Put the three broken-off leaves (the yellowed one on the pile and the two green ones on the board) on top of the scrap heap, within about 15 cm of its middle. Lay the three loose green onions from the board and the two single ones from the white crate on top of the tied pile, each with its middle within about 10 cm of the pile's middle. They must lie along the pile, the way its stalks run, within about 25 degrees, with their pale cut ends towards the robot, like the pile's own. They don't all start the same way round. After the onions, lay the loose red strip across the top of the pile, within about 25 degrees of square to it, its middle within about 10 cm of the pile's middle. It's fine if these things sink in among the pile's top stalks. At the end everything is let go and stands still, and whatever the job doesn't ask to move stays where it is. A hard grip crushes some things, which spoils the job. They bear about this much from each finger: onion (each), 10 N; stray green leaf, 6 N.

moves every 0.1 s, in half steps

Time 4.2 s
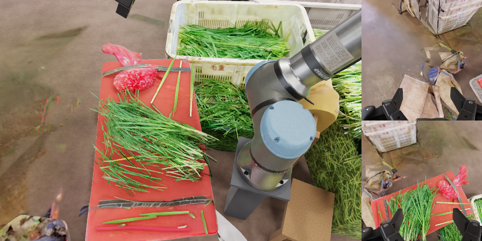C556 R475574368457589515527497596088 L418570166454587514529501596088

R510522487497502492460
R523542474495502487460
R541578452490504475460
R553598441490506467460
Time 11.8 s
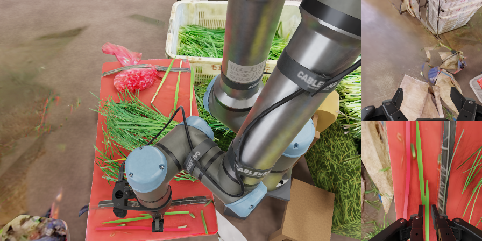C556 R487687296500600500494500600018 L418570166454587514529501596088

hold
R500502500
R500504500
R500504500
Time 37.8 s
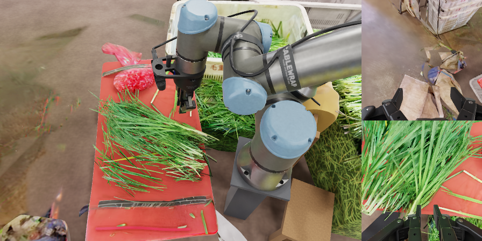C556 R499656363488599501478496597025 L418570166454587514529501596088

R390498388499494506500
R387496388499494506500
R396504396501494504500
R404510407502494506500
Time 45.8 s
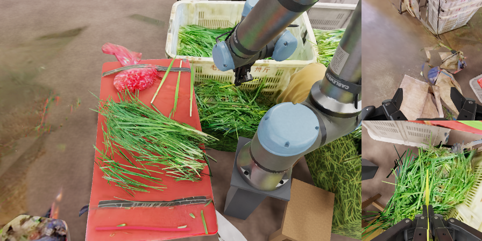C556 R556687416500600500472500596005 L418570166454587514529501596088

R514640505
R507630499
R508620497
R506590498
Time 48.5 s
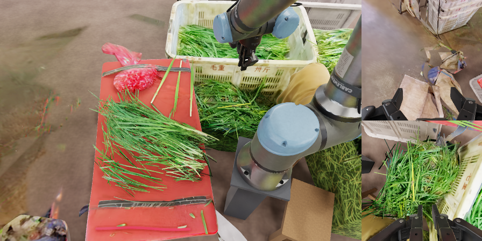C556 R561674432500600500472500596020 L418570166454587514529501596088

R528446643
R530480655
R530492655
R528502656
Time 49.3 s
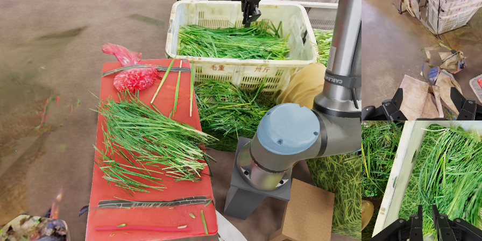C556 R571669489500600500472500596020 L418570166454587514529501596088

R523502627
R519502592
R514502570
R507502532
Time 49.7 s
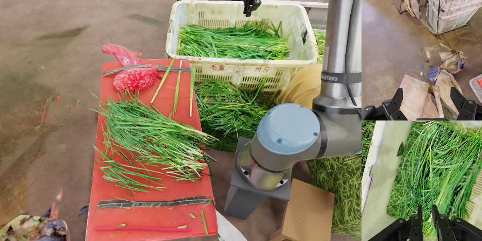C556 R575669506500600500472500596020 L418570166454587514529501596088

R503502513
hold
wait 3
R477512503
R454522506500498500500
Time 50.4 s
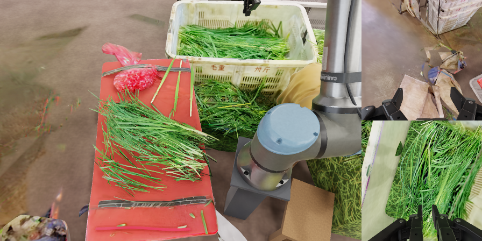C556 R574669506500600500472500596020 L418570166454587514529501596088

R427556511
R420582512500496500500
R439612510
R464620506
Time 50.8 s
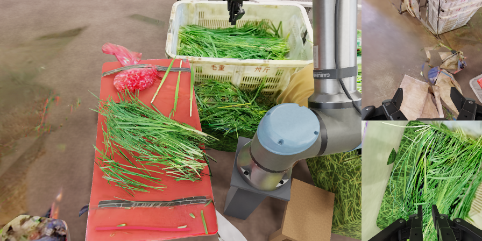C556 R561685509500600500470500596020 L418570166454587514529501596088

R488628501
R494626499
R499626498
R499626498
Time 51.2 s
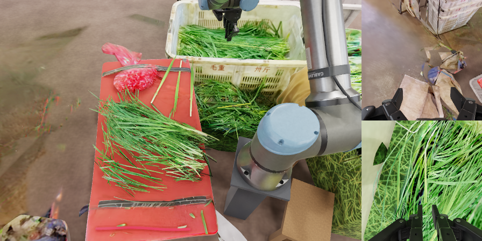C556 R560708509500600500470500596020 L418570166454587514529501596088

R499618498
R497610500
R497584500
R498564501
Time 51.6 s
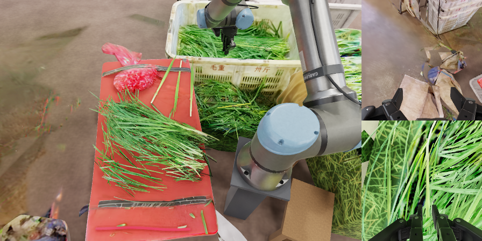C556 R560727508500600500471500596020 L418570166454587514529501596088

R498532501
R498514501
hold
hold
R492514499
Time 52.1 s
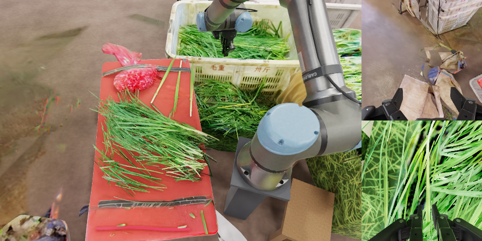C556 R560730508500600500471500596020 L418570166454587514529501596088

R483526498
R485532497
R492528499
R497516500
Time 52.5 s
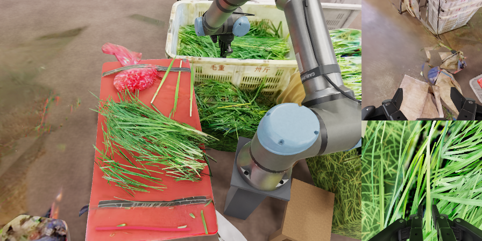C556 R558734508500600500470500596020 L418570166454587514529501596088

R498508501
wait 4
R500502500
R500504500
R500506500
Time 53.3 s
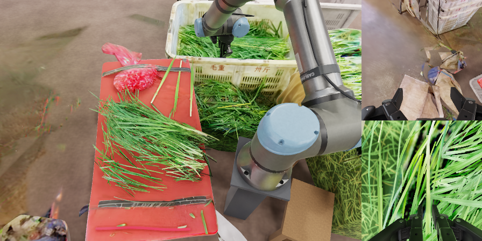C556 R557735508500600500471500596020 L418570166454587514529501596088

R500506500
R500504500
R500504500
R500500500
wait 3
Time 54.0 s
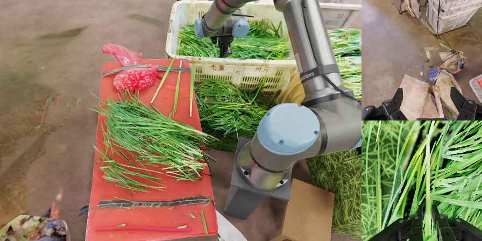C556 R557736508500600500471500596020 L418570166454587514529501596088

R502498499500500500487
R500498500500500500487
R499500498500500500488
R500500497
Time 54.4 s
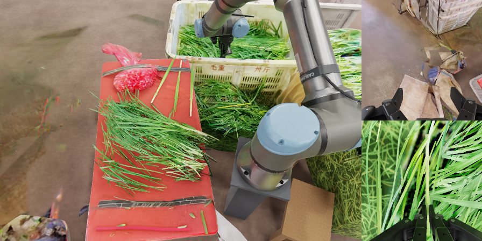C556 R557736508500600500471500596007 L418570166454587514529501596088

hold
hold
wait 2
R500482500
R500464500
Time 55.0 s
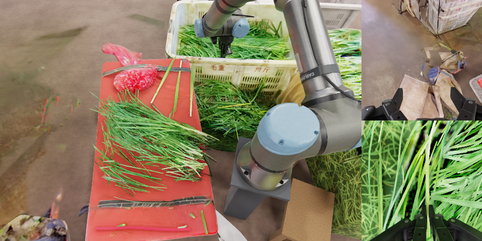C556 R557736508500600500471500596007 L418570166454587514529501596088

R500430500
R499412498
R499402486
R497408474
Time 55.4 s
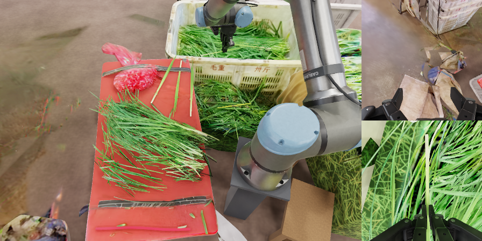C556 R558722507500600499471501596007 L418570166454587514529501596088

R497426470
R497442474
R499470486
R499486496
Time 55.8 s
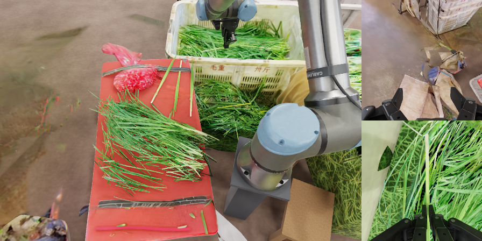C556 R557711501500600500471500596007 L418570166454587514529501596088

hold
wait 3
R498470501
R498442501
R498392501
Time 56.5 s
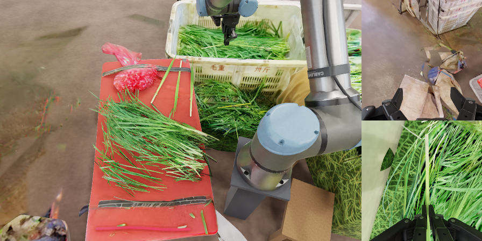C556 R557705502500600500471500596007 L418570166454587514529501596088

R500366500
R493348488500496500500
R487352477500492500500
R467374442500478500500
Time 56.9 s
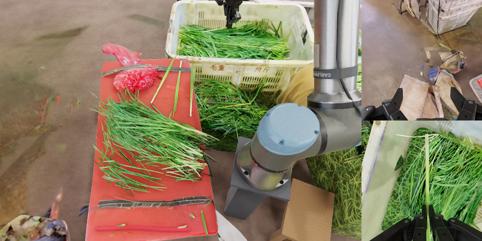C556 R555679499500600499467501594007 L418570166454587514529501596088

R453396415500468500500
R437426387500458500500
R432442378500454500500
R428454369501450502500
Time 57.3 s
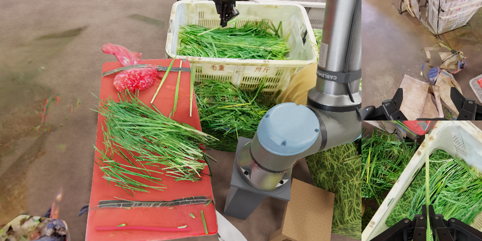C556 R544666478500600499444501583007 L418570166454587514529501596088

R428454369503450500500
R428458369503450500500
R426462367502448499500
R426466367502444499500
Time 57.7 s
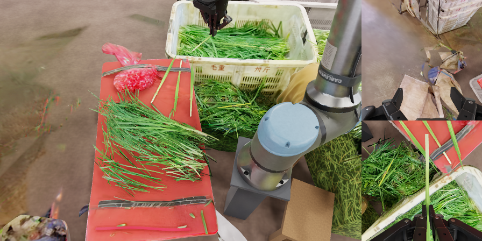C556 R531658454500600500420500560007 L418570166454587514529501596088

R425470366503442500500
R427478364504440499500
R427482364506440501500
R426486363506436501500
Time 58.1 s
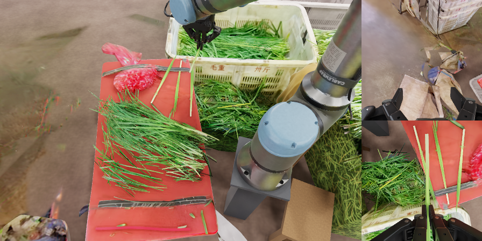C556 R519655432500600502405499531007 L418570166454587514529501596088

R426490363507434502500
R426494363507432502500
R427494364507432502500
R426494363505432503500
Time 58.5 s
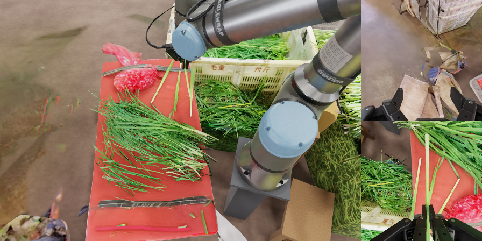C556 R503653403496600506401497483007 L418570166454587514529501596088

R426496363507434505500
R427498361505434506500
R427496361505432506500
R428496363504432505500
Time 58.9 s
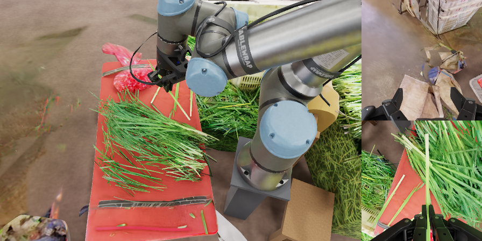C556 R490652378490599506418495443007 L418570166454587514529501596088

R426496363504432505500
R428498366502436506500
R430500369502436506500
R440522384502452506500
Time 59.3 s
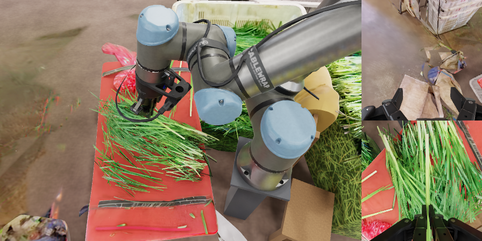C556 R476652353485599502447494415007 L418570166454587514529501596088

R448544398501464504500
R467556429500484503500
R478552449500492500500
R492532476
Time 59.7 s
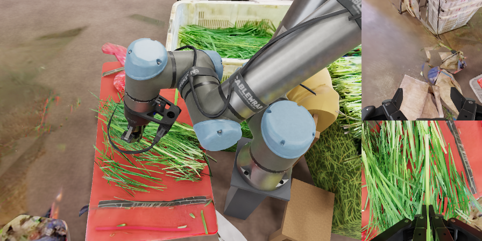C556 R470661340483599501457493410007 L418570166454587514529501596088

R497514492
R501502502
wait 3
R500522500
R500544500
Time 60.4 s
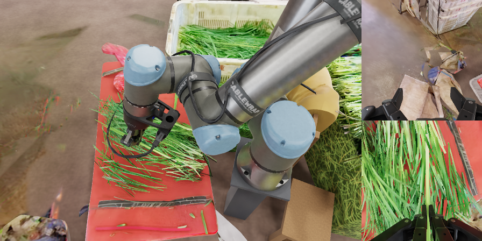C556 R470662340483599501457493410007 L418570166454587514529501596088

R501558502
R501552502
R500530500500500500514
R500512500500500500514
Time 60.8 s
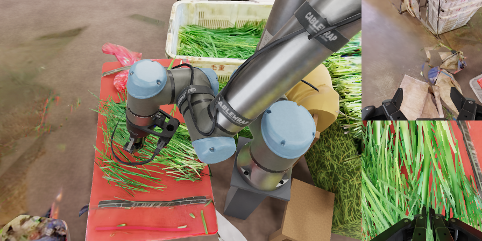C556 R470672340483599501457494410008 L418570166454587514529501596088

R500500500500500500513
hold
hold
hold
R504472505
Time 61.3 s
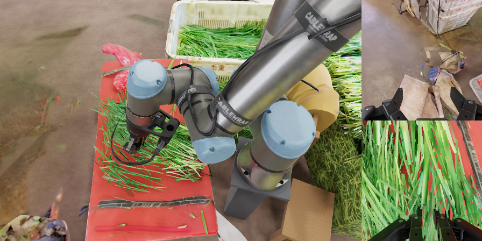C556 R470671340484599501457494410021 L418570166454587514529501596088

R509444511
R524422537500496500500
R541426562499492498500
R560456593499488498500
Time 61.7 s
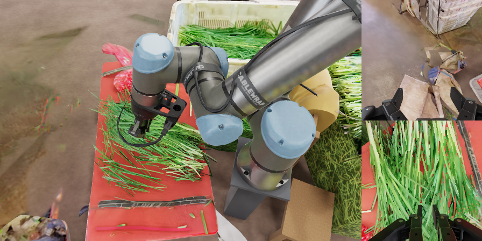C556 R474661346484599501459494409021 L418570166454587514529501596088

R569486604499486498500
R581512620499484496500
R585514624499484496500
R588516632501484494500
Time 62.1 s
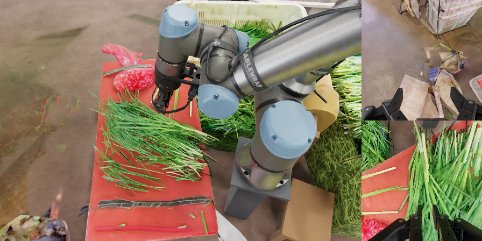C556 R490660370487599499469495405021 L418570166454587514529501596088

R587516630502484496500
R587516630502484496500
R587518630500484497500
R587518630499484496500
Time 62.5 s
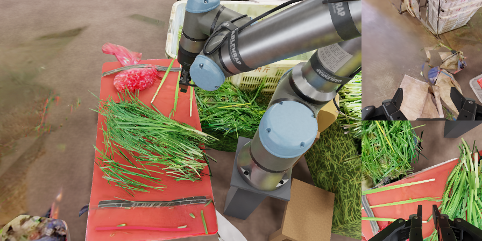C556 R504663391489599498478496403021 L418570166454587514529501596087

R587518630499484496500
R587516630501482494500
R588516632502482496500
R587518630502482496500
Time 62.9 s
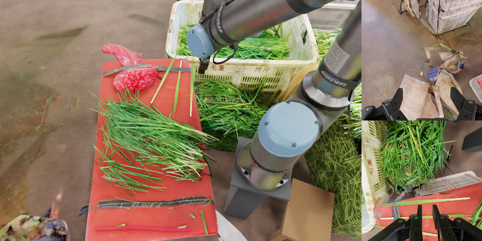C556 R522666418493600498490497401021 L418570166454587514529501596087

R588518632500484497500
R588518632500484497500
R590518631502484496500
R588518629502484496500
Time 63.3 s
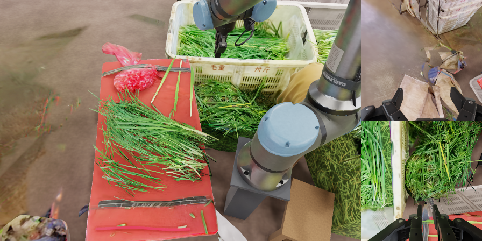C556 R536669439495600498499498400021 L418570166454587514529501596087

R590518631501484494500
R588520632502484496500
R587524630502482496500
R583542623502484496500
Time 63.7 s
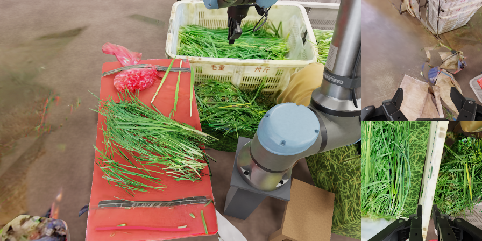C556 R554673466498600499511499401021 L418570166454587514529501596087

R580556615500486497500
R567586595500488497500
R556604581502490499500
R535626551500492497500
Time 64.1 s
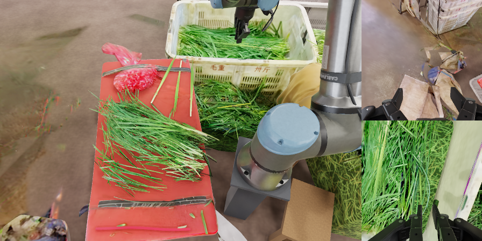C556 R566689483500600500518500402021 L418570166454587514529501596087

R524630534
R508634514
R505634506
R500628500
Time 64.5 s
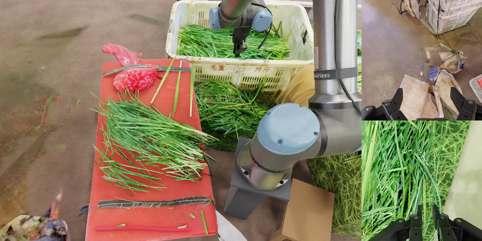C556 R568713486500600499519499402021 L418570166454587514529501596087

R500622500
R500596500
R500572500
R501536502
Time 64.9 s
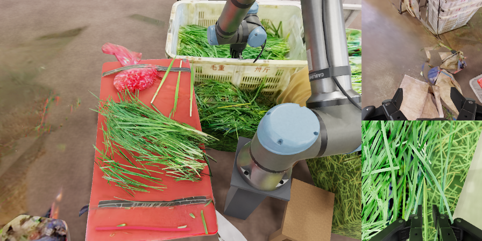C556 R568728486500600499519499402021 L418570166454587514529501596087

R501516502
hold
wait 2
R494514499
R487526500
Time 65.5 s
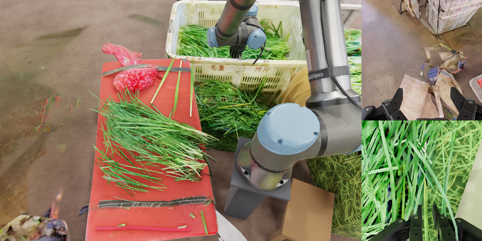C556 R568731486500600499520499402021 L418570166454587514529501596087

R487532500
R492528499
R497516500
R497506500
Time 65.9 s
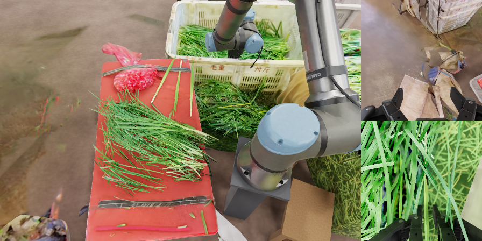C556 R566736486500600499520499402021 L418570166454587514529501596087

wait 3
R500502500
R500504500
R500506500
R500504500
R500504500
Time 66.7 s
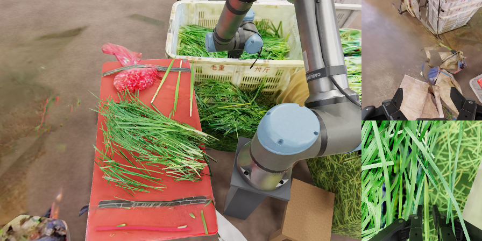C556 R566736486500600499520499402021 L418570166454587514529501596087

R500504500
R500506500
R498506501
R500506503
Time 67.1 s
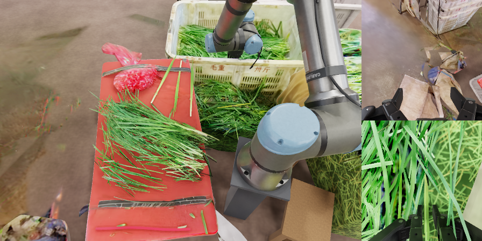C556 R566737486500600499520499402021 L418570166454587514529501596087

R500504500
R500504500
R500504500
R500506500
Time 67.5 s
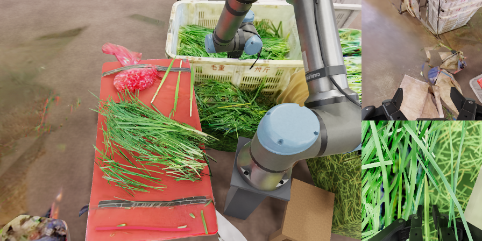C556 R566738486500600499520499402021 L418570166454587514529501596087

R500500500
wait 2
R500496500
R500496500
R500496500500500500486
